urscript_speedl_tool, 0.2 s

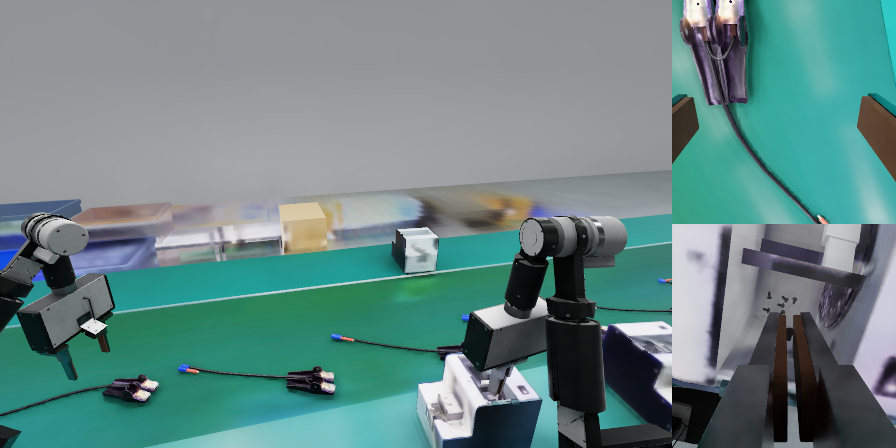R 273 465 435, -2 100 6, 95 0 32, 3. L -524 480 533, 0 100 0, -17 0 -99, 70. Base. Camera 626, -1 34 94, 100 2 0

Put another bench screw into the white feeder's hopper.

speedl(in_tool([-0.001, -0.001, 0.053, 0.00, -0.12, 0.00]), a=5) # right
rq_move(255) # right
speedl(in_tool([0.000, 0.000, 0.000, 0.00, 0.00, 0.00]), a=5) # left
rq_move(16) # left
set_base([0.000, 0.000, 0.00])
